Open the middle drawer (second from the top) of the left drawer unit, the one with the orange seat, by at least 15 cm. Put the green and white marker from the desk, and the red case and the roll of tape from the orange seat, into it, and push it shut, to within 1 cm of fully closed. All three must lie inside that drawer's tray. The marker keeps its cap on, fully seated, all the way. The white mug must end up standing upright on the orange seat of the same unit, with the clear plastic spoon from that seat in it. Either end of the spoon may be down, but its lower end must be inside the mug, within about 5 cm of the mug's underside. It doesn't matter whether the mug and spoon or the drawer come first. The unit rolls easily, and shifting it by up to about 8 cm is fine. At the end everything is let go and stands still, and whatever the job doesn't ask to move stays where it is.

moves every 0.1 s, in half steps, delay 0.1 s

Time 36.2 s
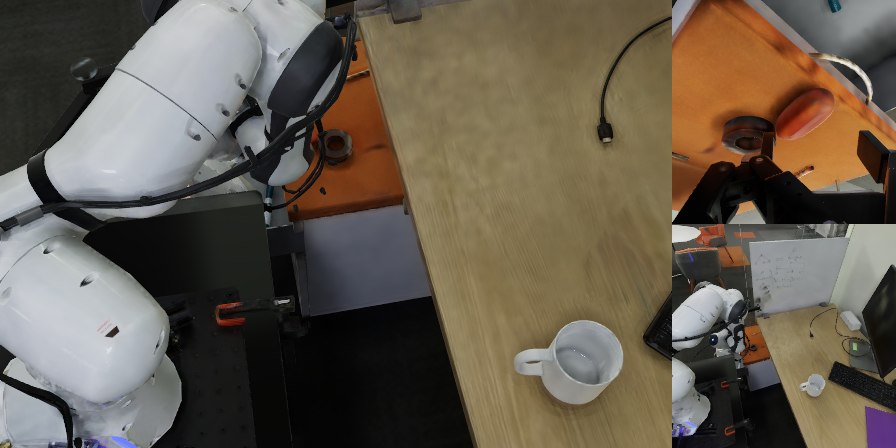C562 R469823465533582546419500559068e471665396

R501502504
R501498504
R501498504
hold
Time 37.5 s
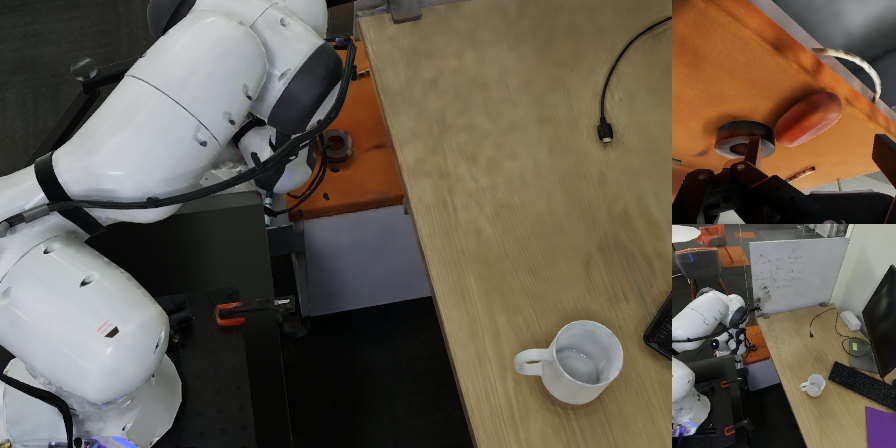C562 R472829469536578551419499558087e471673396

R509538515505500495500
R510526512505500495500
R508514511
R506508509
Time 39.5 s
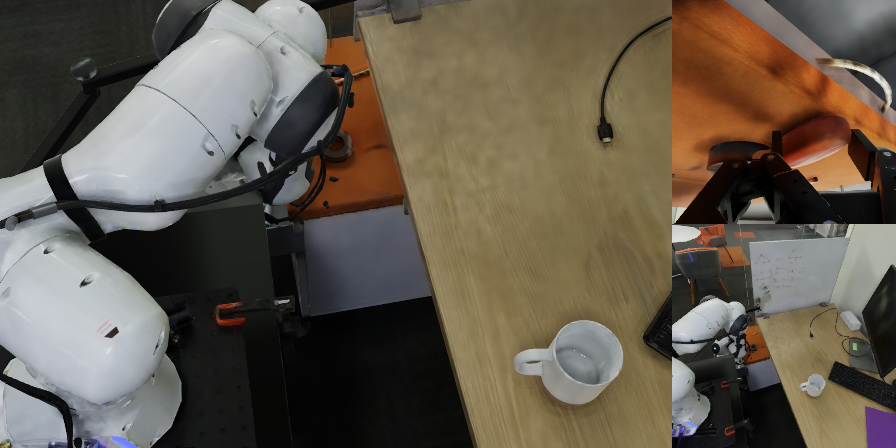C562 R473835471539575554419500559051e471682396

R502500500500500500460
R502500500498500500463
R502500500498500500464
R500500500498500500464
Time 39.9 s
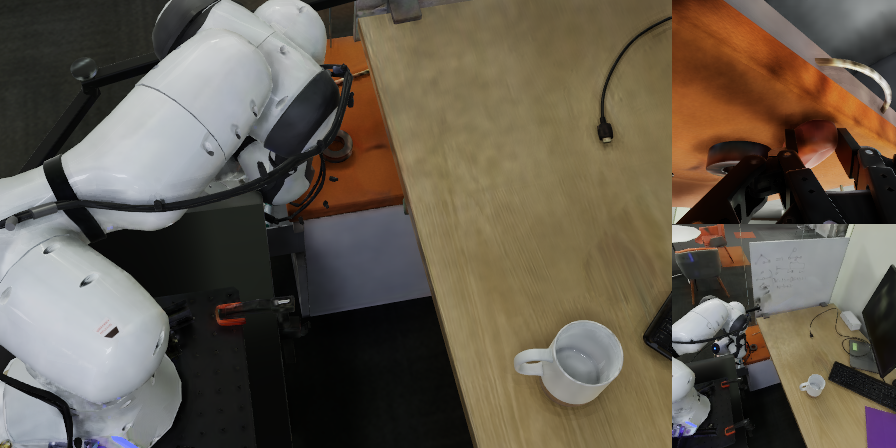C562 R473835471539575554419500559036e471682396

R500502498
hold
hold
hold
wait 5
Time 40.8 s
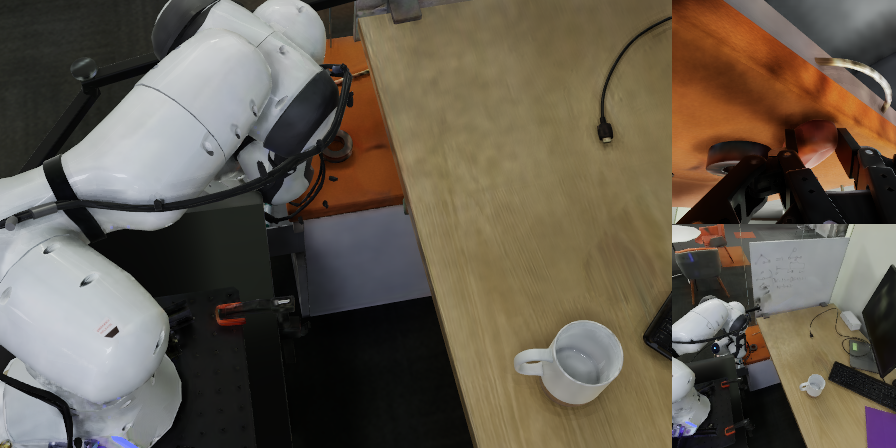C562 R473835472539575554419500559036e471682396

hold
R494482491493490505490
R489462482486484511490
R488452476477472508490
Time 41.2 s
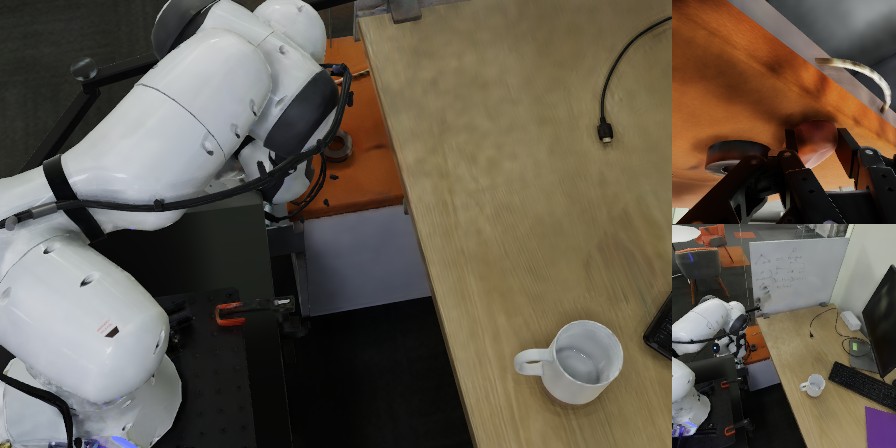C562 R472835471537576553418500557036e471681396

R494442475474466503490
R495440470469454495490
R492444465464442490490
R487452462463432486490
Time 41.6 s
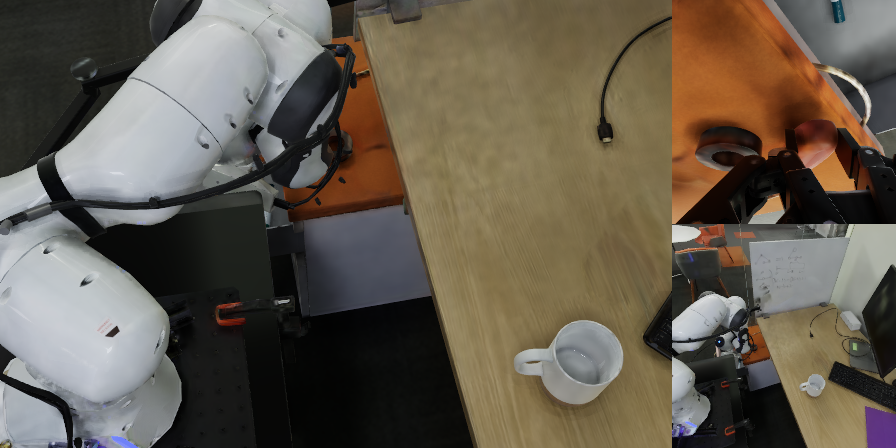C562 R471830469525584547409505541036e471675397

R487458460465428484490e474446515
R490468463471426483490e480462512
R493478461473426484490
R499490460475430484490
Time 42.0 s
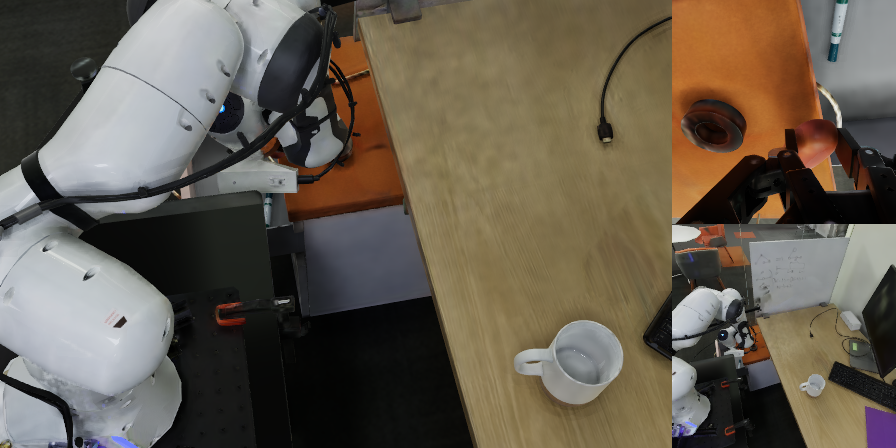C562 R468826464515591539401515503036e467669399

R502496463477432486490
R501500469481434487490e490502504
R499502474483436487490e496506501
R501508473486440488490
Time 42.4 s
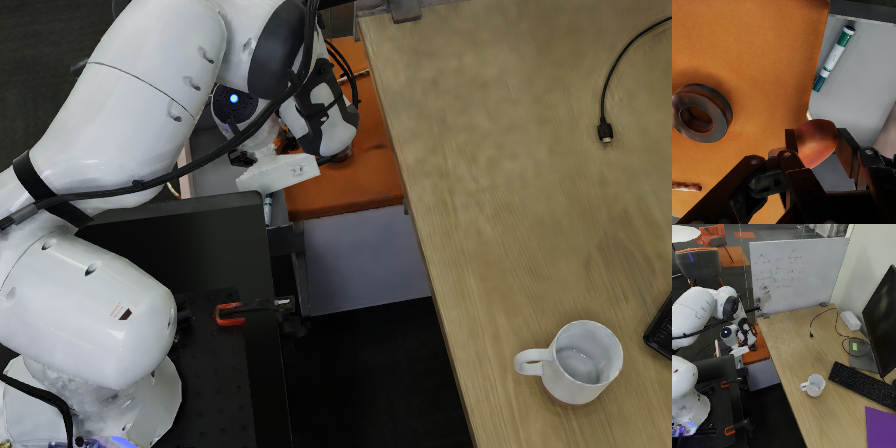C562 R467825460508594533407519468036e463669401

R503516471486444490490
R501520473486446492490
R500524476486444492490
R499526480488442492490
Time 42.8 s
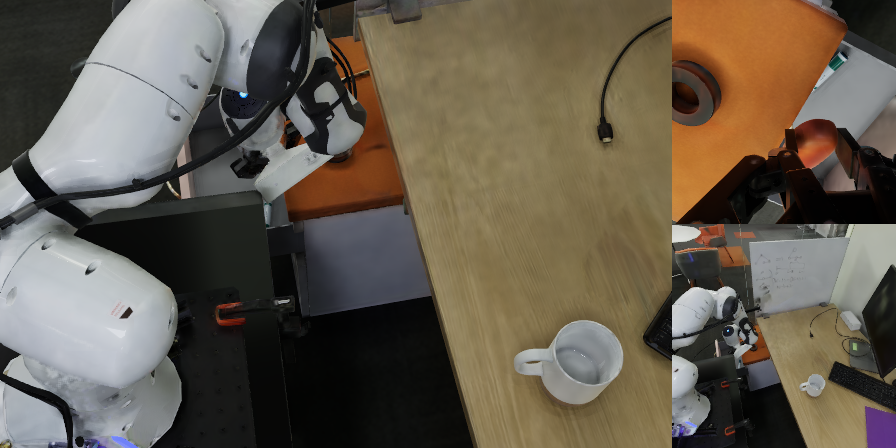C562 R466826456504596527421520441036e463671401

R499528482490440492490e494538501
R499530484490438492490
R501534482490438492490
R503536483492436491490
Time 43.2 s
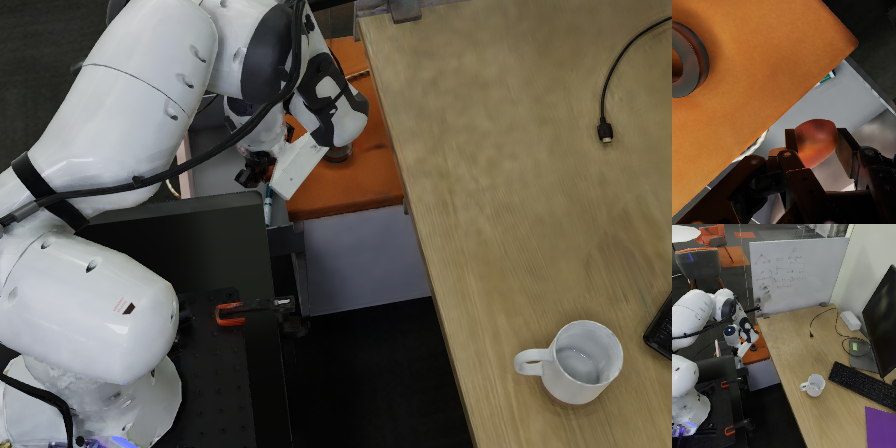C562 R464828454500597523444519420036e461675402

R503536485494436491490
R502538487496436490490
R500536490497438492490
R497536494499440492490
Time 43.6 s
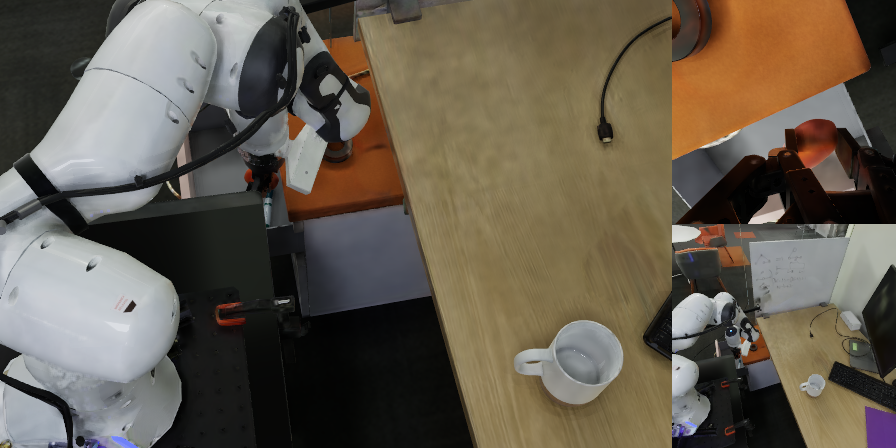C562 R464832452498598519473517405036e459680402

R495536497501442492490
R494536499503442491490
R494536499505442491490
R494536501506438489490
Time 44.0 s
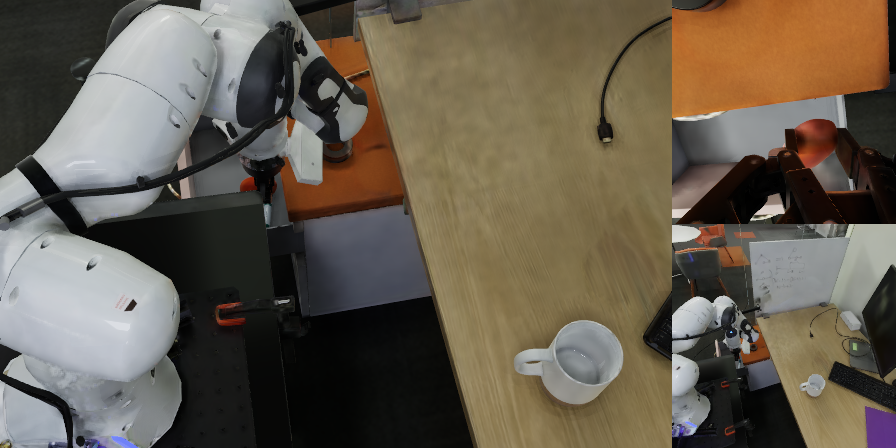C562 R463836451497598518504518402036e458685401

R492538503508436486490
R493542507509434482490
R492546514513434480490
R489550518516438475490e495524495
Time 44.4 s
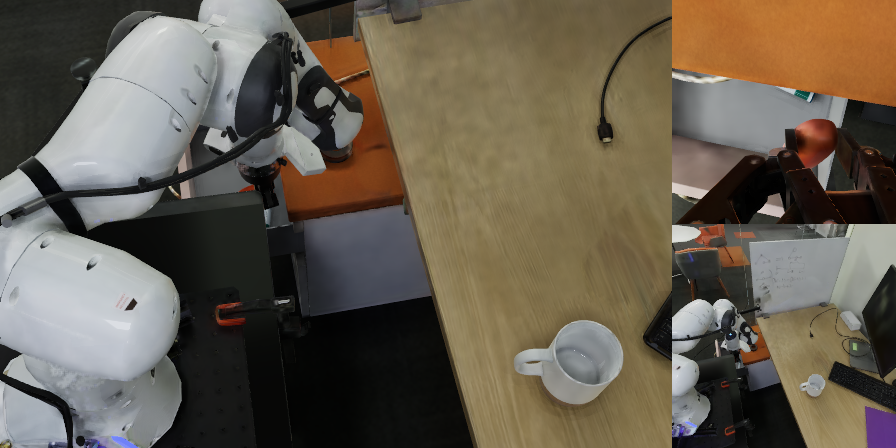C562 R461840451497598518536518409036e457689401

R487554519516440473490e495522495
R491554516515446471490
R497556507515450467490
R496554503514454465490
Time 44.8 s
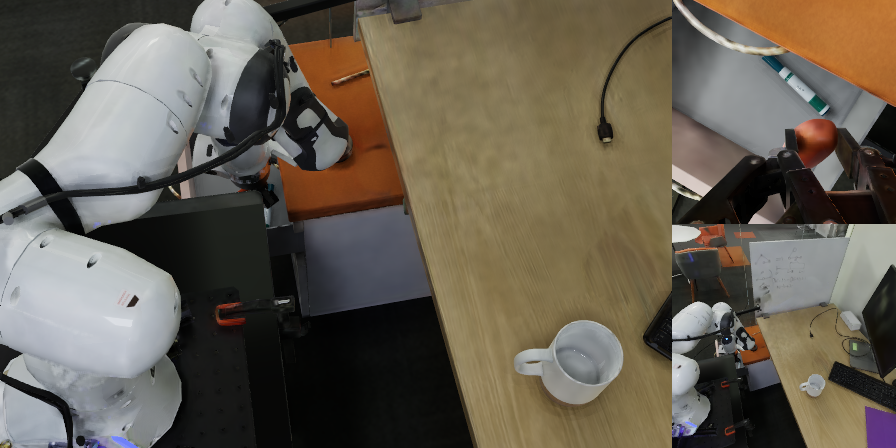C562 R457847455501597525564519426036e454693400

R491550508514456465490e480516501
R484546513516456463490e474514503
R482544513517458460490
R477544506519462460490
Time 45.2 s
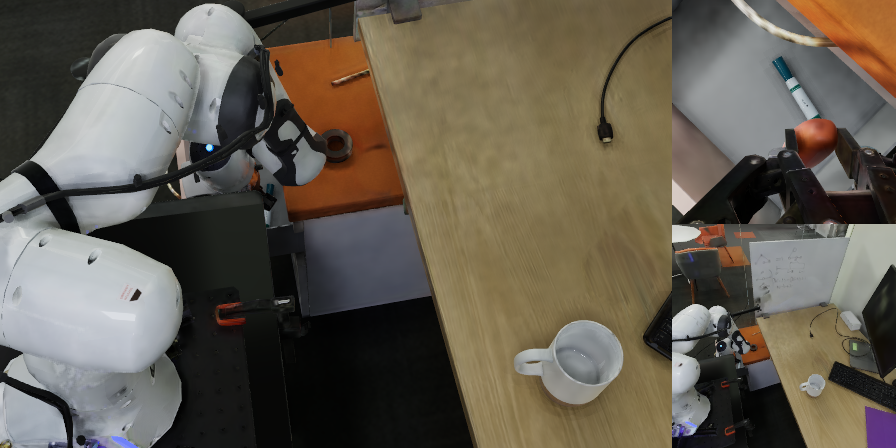C562 R454854457510594533583510445036e449697400

R468544502519464460490
R462540492518468464490
R461536485517470471490e456516502
R468530477513476480490e469512499
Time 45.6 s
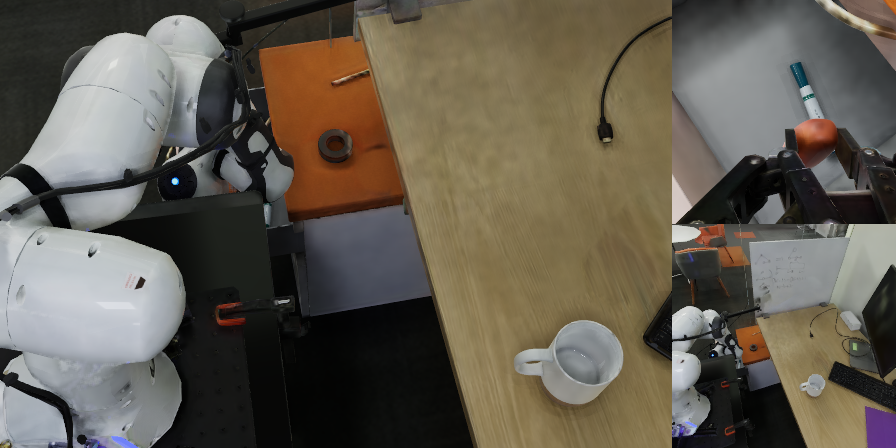C562 R448861458520588544592498462036e441700401

R473524472508480486490
R486514478505488493490
R496504487504494497490
R501498494
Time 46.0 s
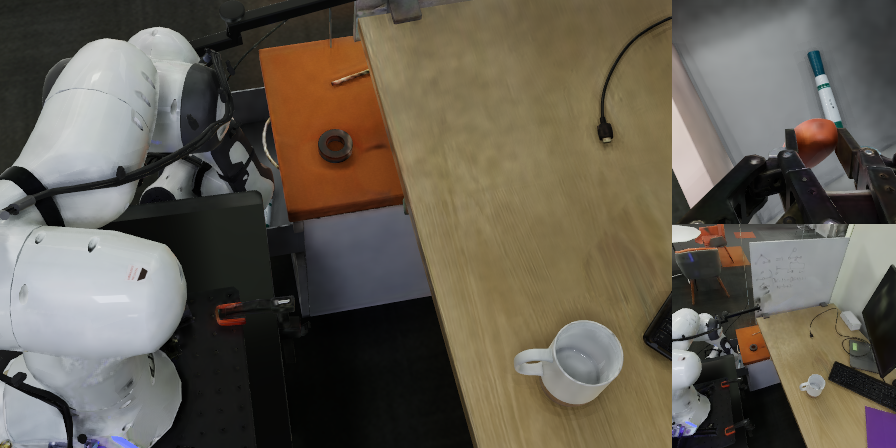C562 R444865455521585547596492471036e436703400

R504496497
R504496497
R504496497
R503496495
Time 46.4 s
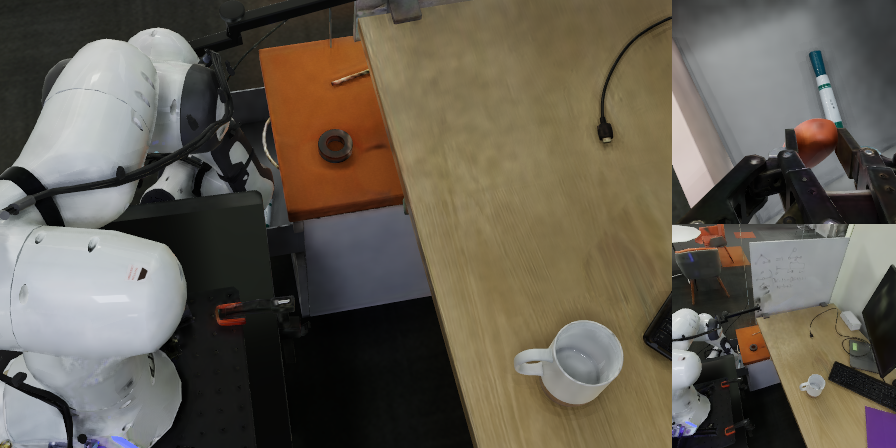C562 R444865455521585548596492473036e436703400

R503496493
R501496496
R502494500
R500494502
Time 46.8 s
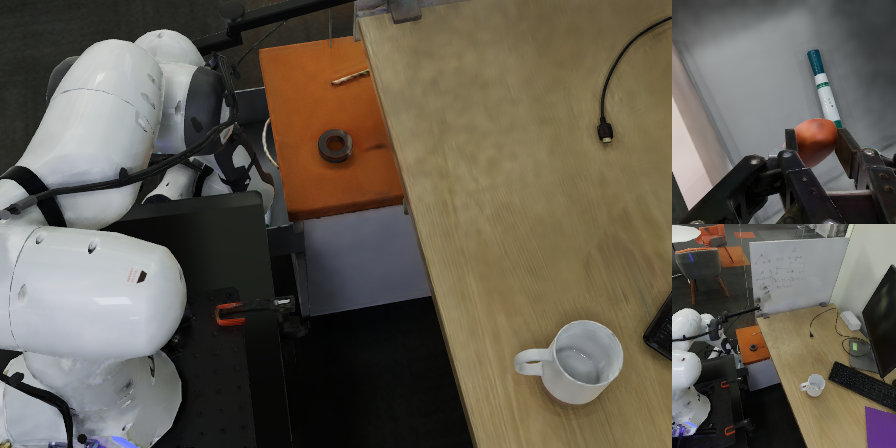C562 R444865454521585549596492472036e438703400

R498494502
R498496502
hold
hold
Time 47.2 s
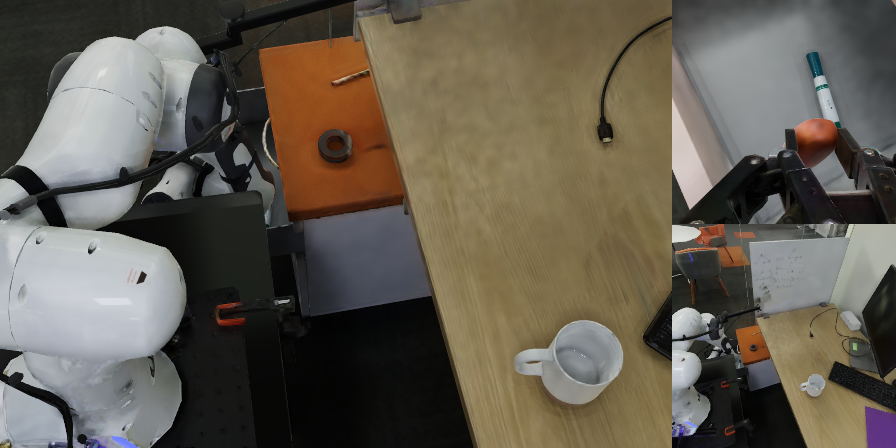C562 R444864455521585549596493472036e438702401

hold
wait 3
R500502500500500500540
R500502500500500500540
R500502500500500500540
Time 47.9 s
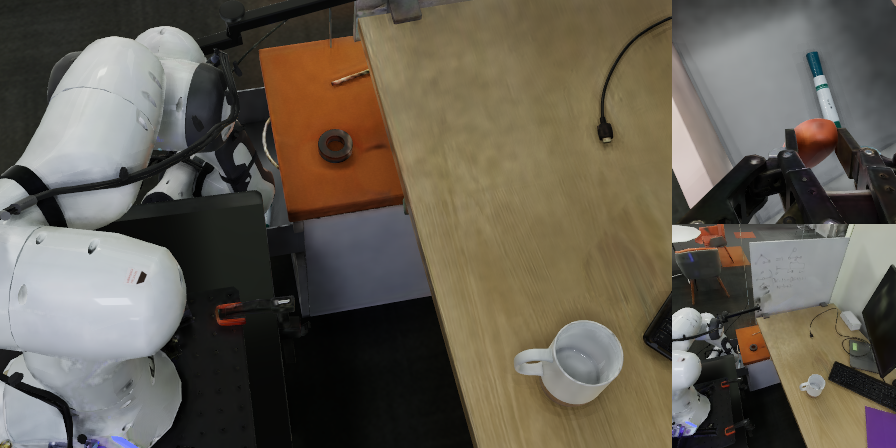C562 R444864455521585549596493471040e438702401

R500502500500498500540
R500502500500498500535
R500502500500500500526
R500502500500500498517
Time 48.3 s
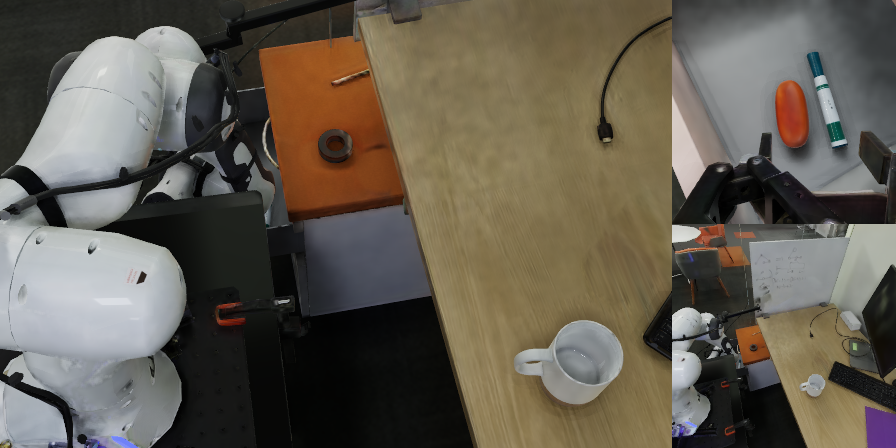C562 R444864455521585549596493472075e438702401

R500502500500500498508
hold
hold
R504502499
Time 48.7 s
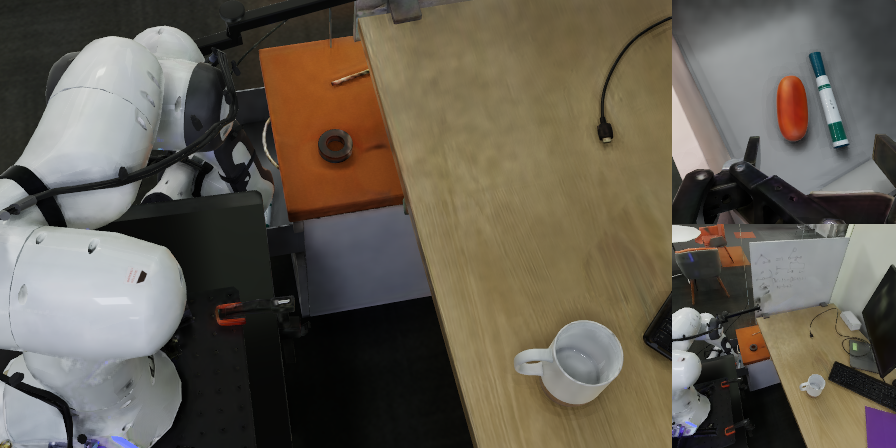C562 R443864455520585549596493473087e438702401

R504502499
hold
hold
hold
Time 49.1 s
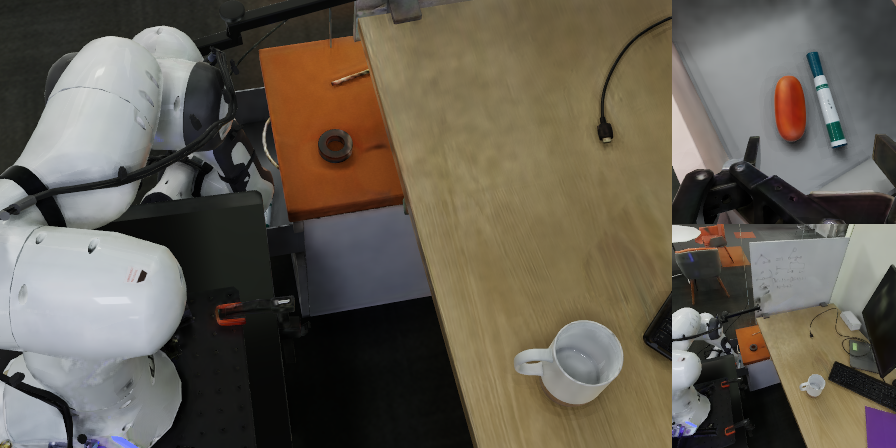C562 R444864455521585549596493472087e437702401

hold
hold
R502474498507506503500
R503446495513514504500
R505438495514524512500
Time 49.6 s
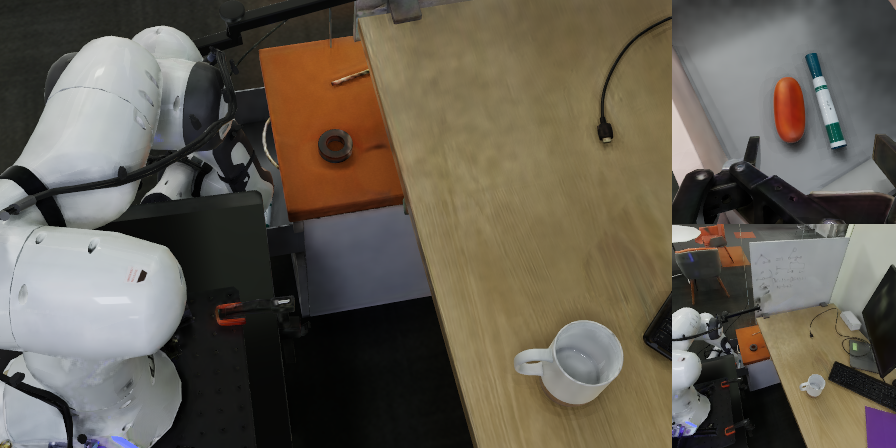C562 R445864455522584550595493470087e437701401

R501436496513530518500
R508442501515542528500
R520448500516554536500
R531452505518564544500e575452501
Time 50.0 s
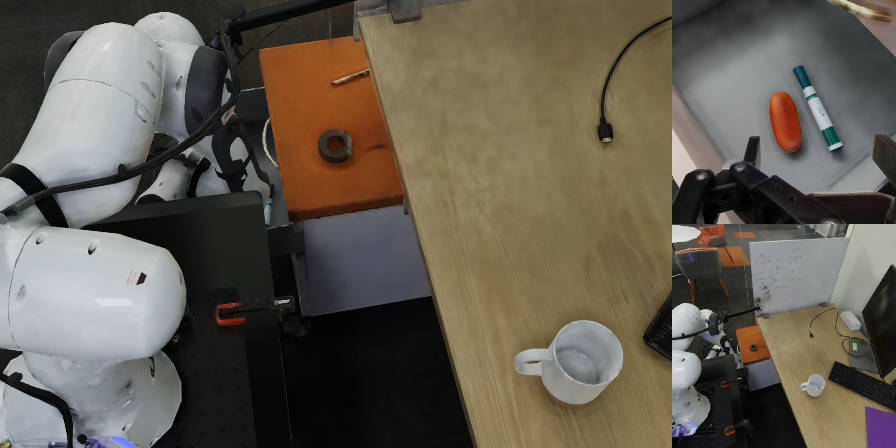C562 R446858455525582552589502455087e440695403

R540452507518572548500e584454495
R539448515519574550500
R534444520519572550500
R530442521519570550500
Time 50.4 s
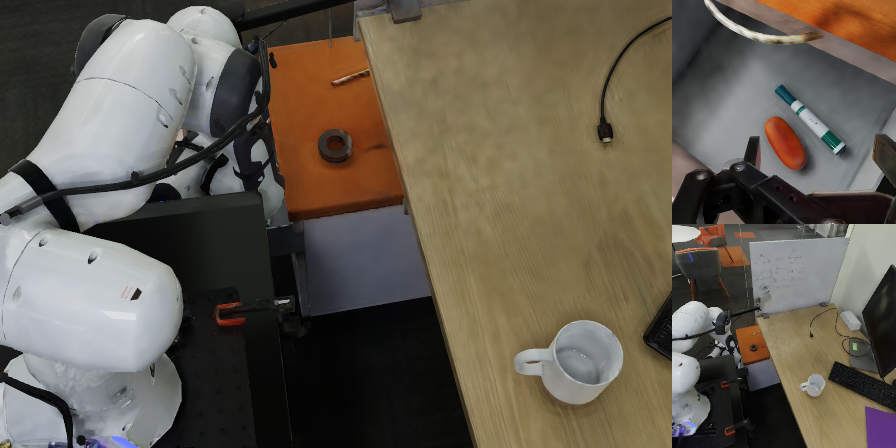C562 R453854457527582551565524428087e449692402

R528442520516566548500
R525444516516564548500e576456481
R520444513516562546500e572458479
R516444511516562546500
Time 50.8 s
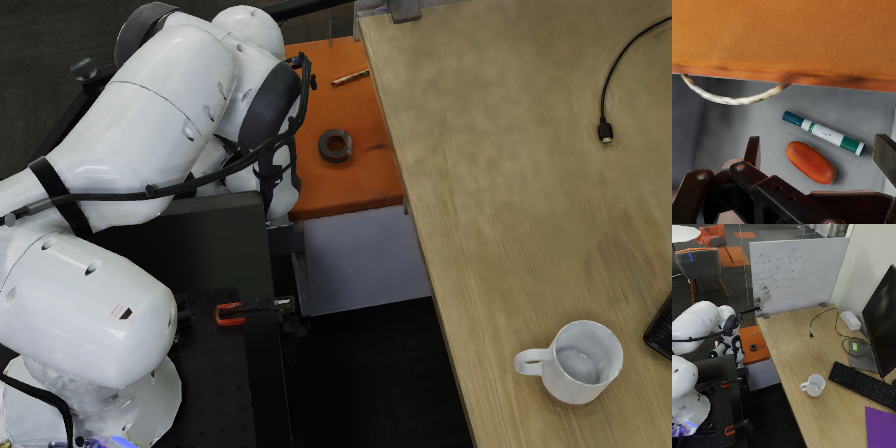C562 R459849460527583549530541414087e461688399

R514444512518560546500
R516444509516560546500
R519444507516560546500
R521444504518560546500
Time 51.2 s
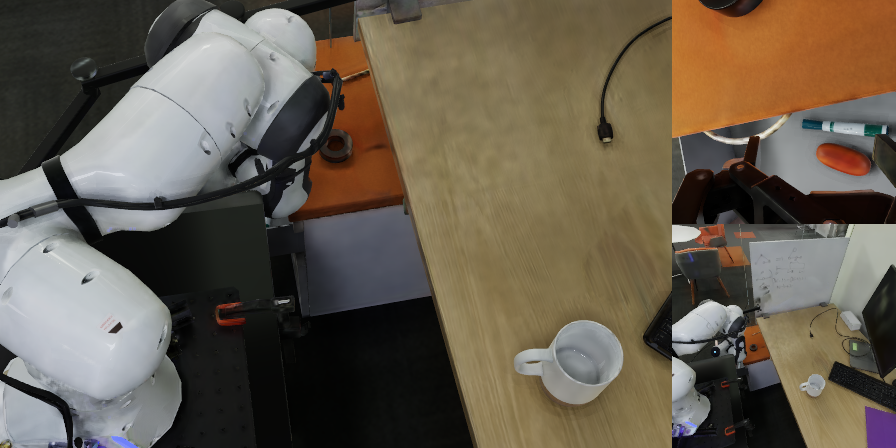C562 R463844462526583548493552415087e469686396

R521444504518562546500e568464462
R521442504518560544500e564464460
R521442506518558544500
R521440506518558544500
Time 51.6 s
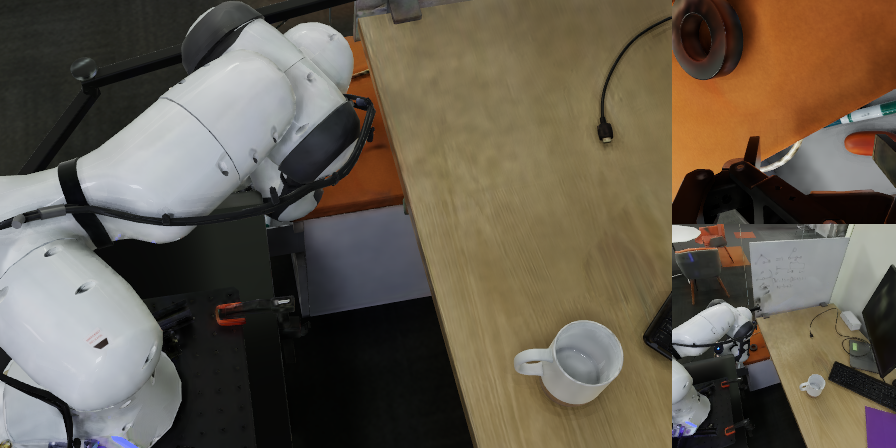C562 R467840462525584547457554427087e478684390

R523440504518558544500
R527440501518560544500
R531442501518562546500e563476442
R533442500520568547500e562480436
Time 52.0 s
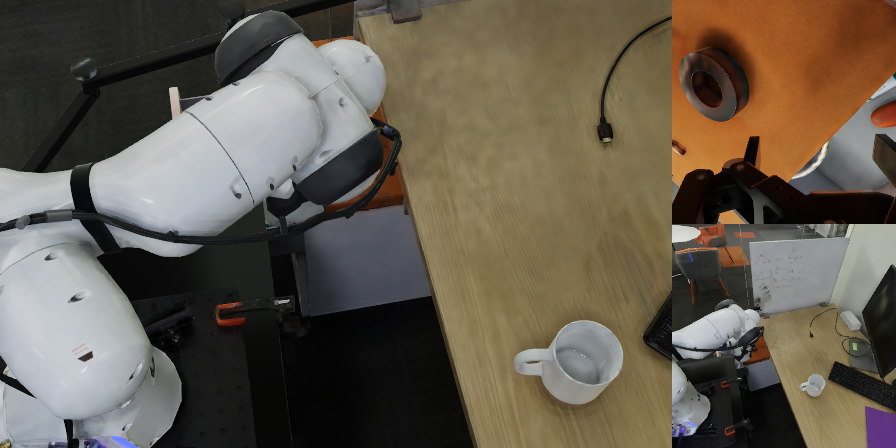C562 R472835463523585547428548450087e486683383

R535440502523572551500
R541440505523576553500
R547440504524578555500
R552450505523574553500
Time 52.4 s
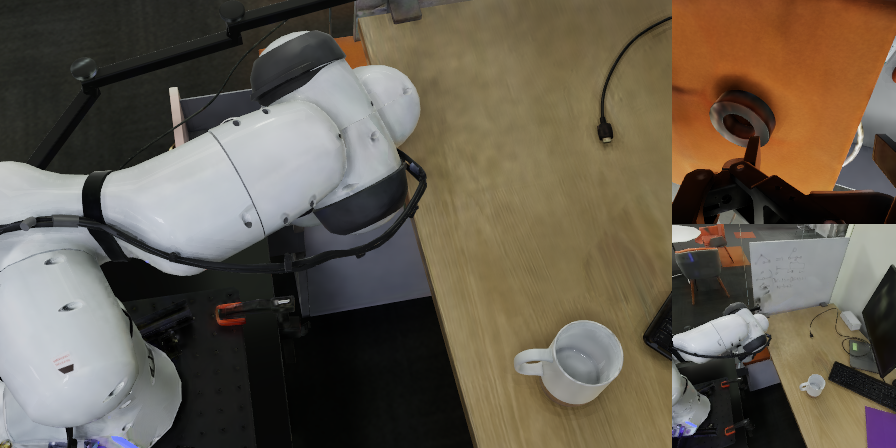C562 R478829463522585548406532486087e494683375

R552458507523570549500e544512427
R547472512521560541500e529516446
R542482517518552535500
R536488522514536524500
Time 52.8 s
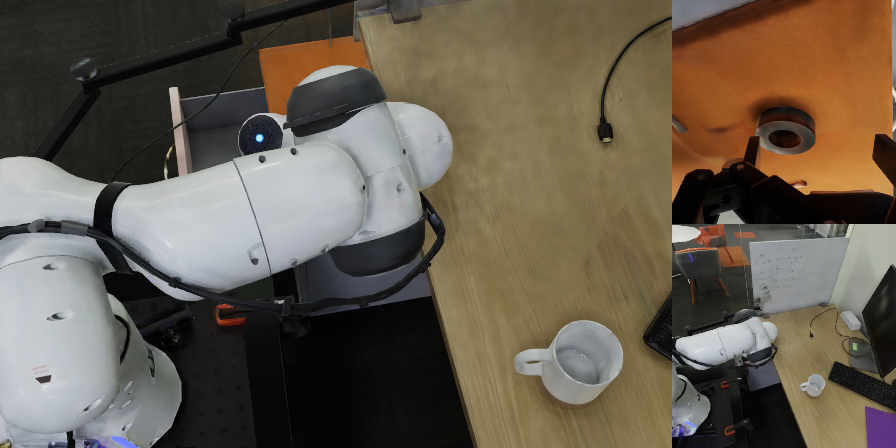C562 R486825462521585548403511522087e500684365

R534492522509524517500
R524492520508514511500e497504505
R516490520508508509500e497500507
R509488519505502505500
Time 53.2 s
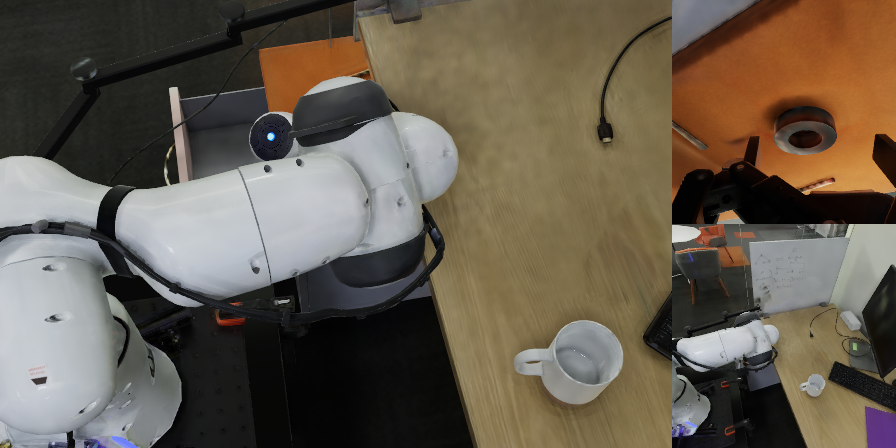C562 R490826462521585548407503536087e500686363

R507488517
R507488515
R506488513
R508490509
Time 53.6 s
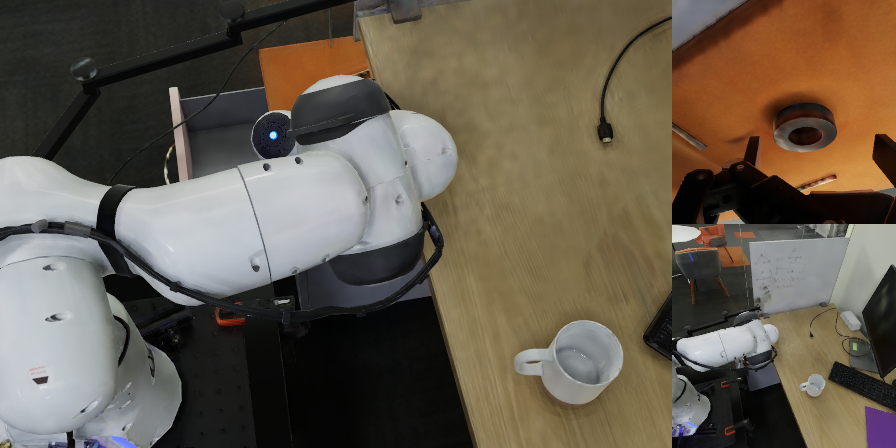C562 R490825464520585548407501537087e500686364

R507492505
R506492501
R504494499
R502494498
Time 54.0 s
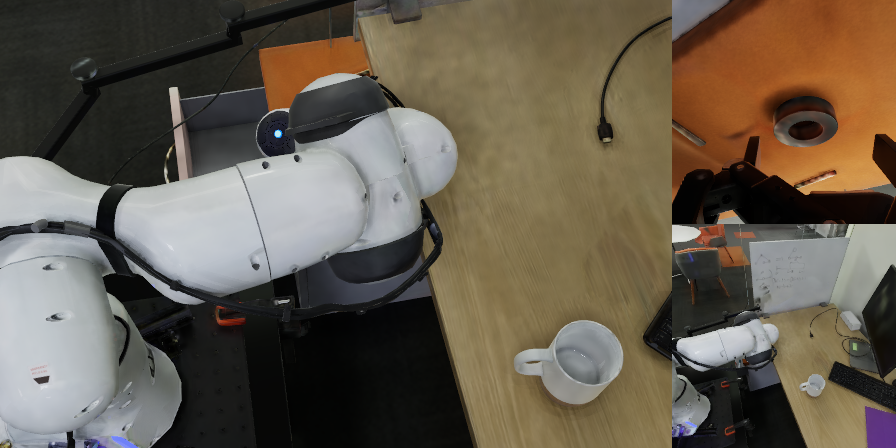C562 R491825465519585549407500536087e500686364

R500496498
R500496498
R498498498
R497498496
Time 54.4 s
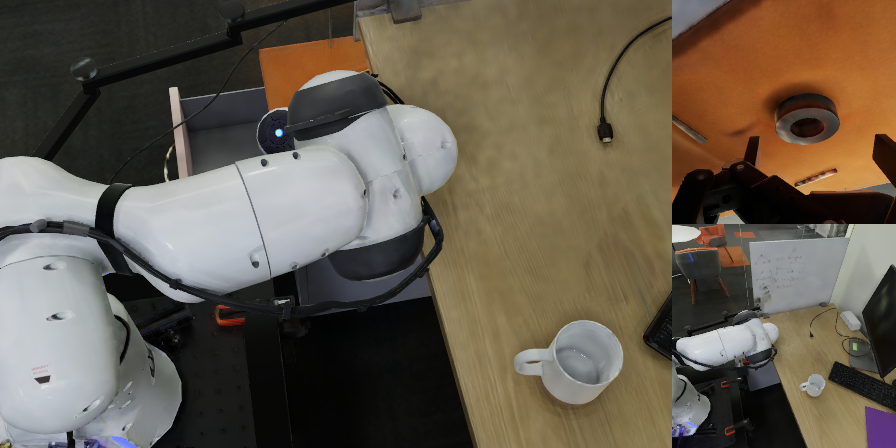C562 R492824465520585549407501536087e500685365

R497498496
R497498496
R497498496
hold
hold
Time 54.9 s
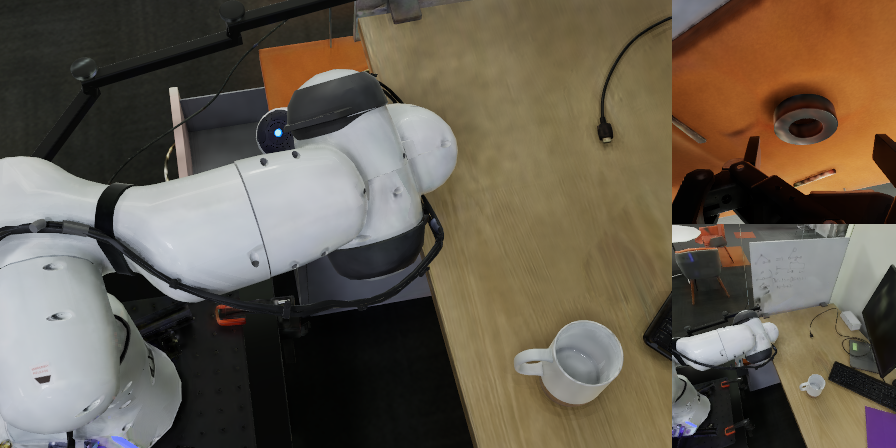C562 R491824465519585549407501536087e500685365

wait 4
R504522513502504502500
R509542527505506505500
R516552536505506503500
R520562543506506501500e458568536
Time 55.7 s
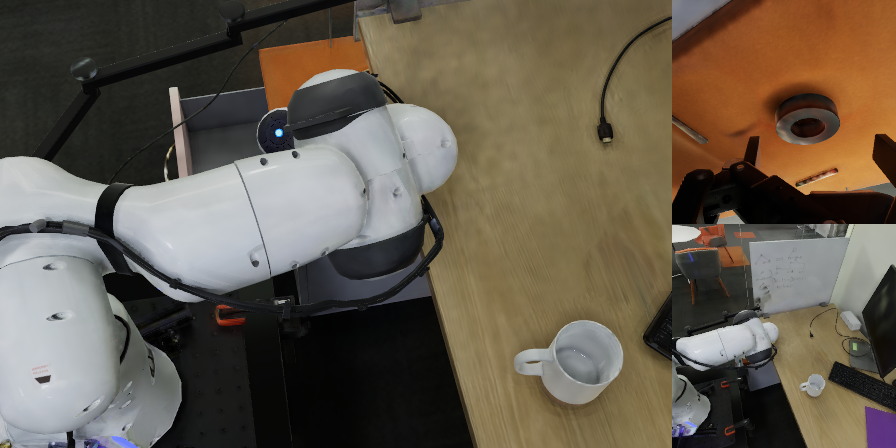C562 R492825465520585549407500537087e499686365

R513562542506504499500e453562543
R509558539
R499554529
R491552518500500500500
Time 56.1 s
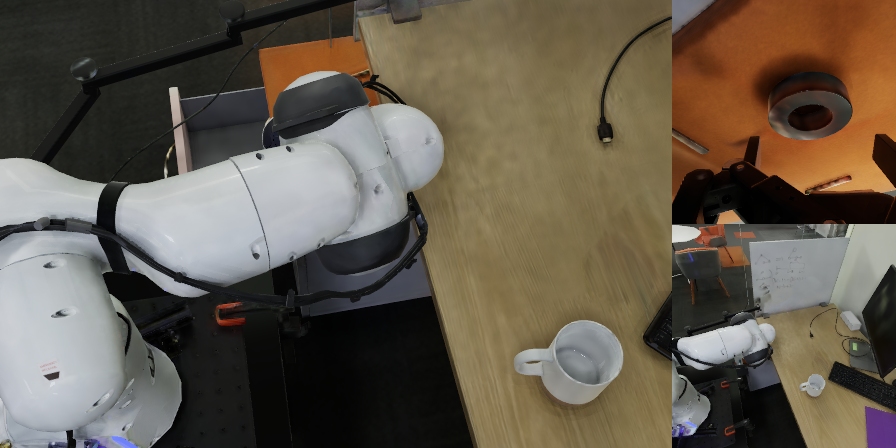C562 R495830469522584550408501540087e496691369

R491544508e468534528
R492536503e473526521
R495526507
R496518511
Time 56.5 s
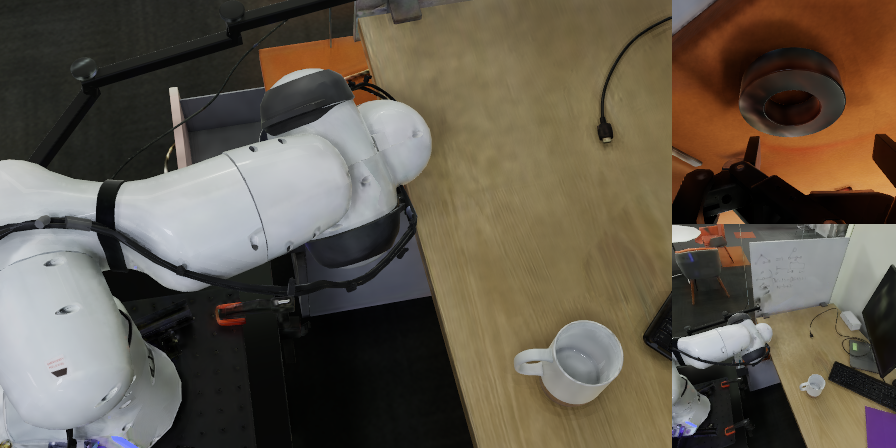C562 R494834469523584549408501540087e493693372

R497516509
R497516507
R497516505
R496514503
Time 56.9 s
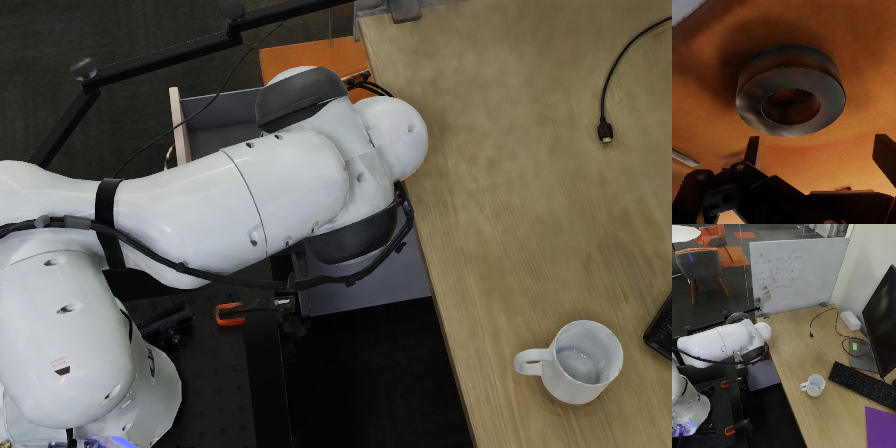C562 R494835470522584550408501540087e492694373

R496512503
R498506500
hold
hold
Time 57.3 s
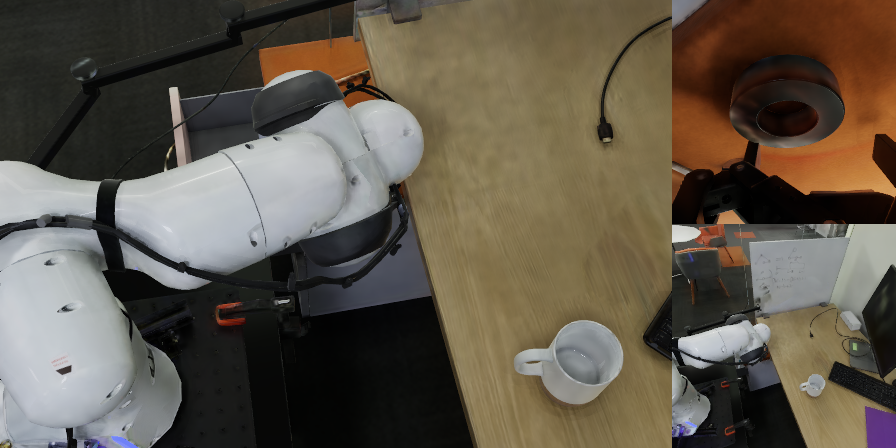C562 R493837470522584550408500540087e491696373

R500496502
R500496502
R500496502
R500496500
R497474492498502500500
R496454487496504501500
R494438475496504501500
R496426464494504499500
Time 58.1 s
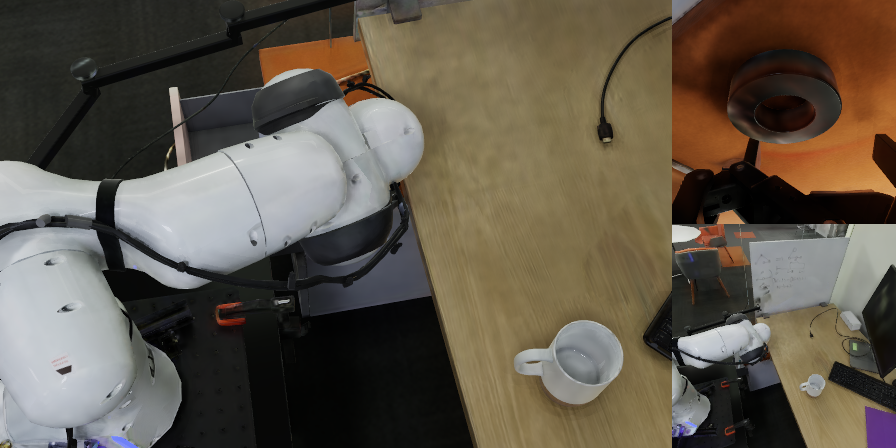C562 R493835471521584550408500540087e491694374

R500424439492506499500e537384493
R500426417488506500500e538378485
R499440399486506498500
R499454389484506499500
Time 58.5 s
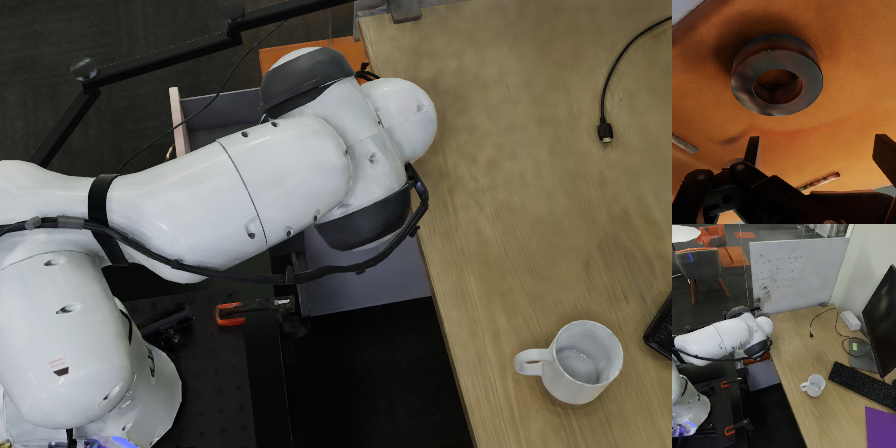C562 R491827467519585549408498539087e495685373

R499474391486508500500
R501488398486508500500
R503494424490508500500
R503494449491506497500e515474479
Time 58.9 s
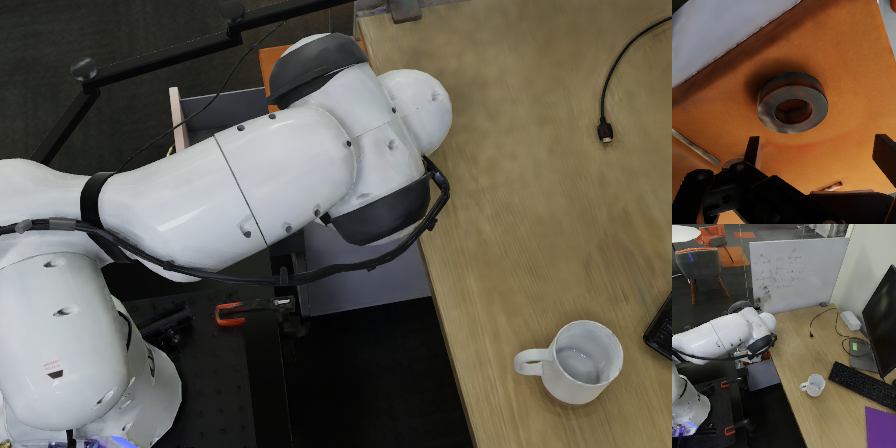C562 R490824456517588544408498540087e498677370

R504490467495506497500
R504488477495504495500
R505488481497504494500
R505486483497504494500
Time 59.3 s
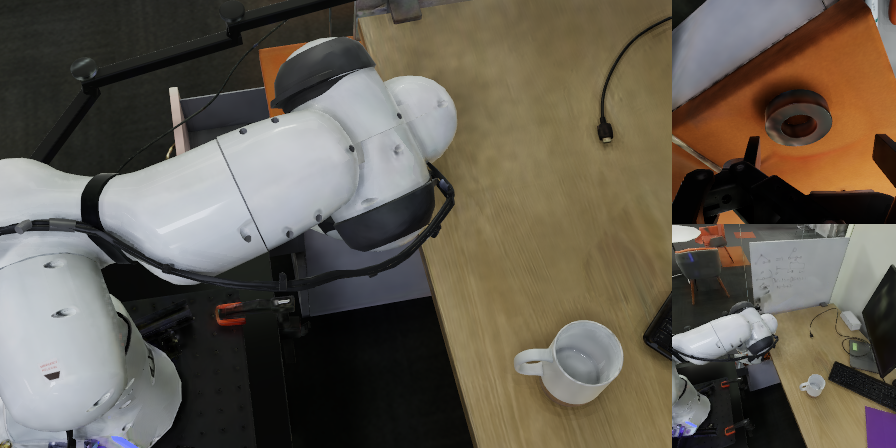C562 R490825452517589543409497541087e499676368

R503486485
R500490488
R499494492
R497498496
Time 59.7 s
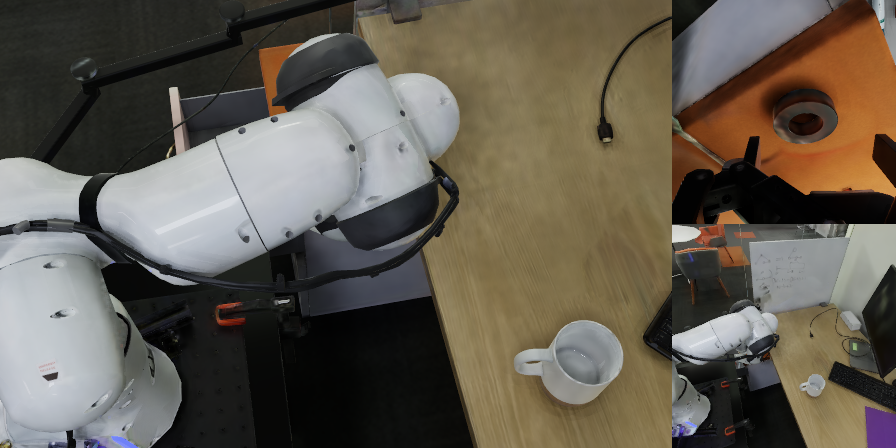C562 R491823451519589542410500543087e500674367

hold
R498504502
R501504504
R501504504
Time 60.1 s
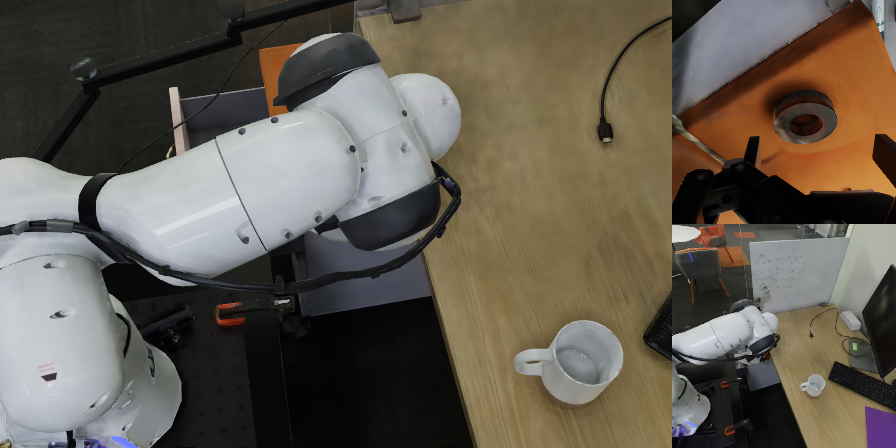C562 R491823450519589541410500543087e500673367

R501504504
R501504504
R501504504
R501504504
R501504504
R501504504
R501504504
R498504502
R498504502
R496506501
R498504500
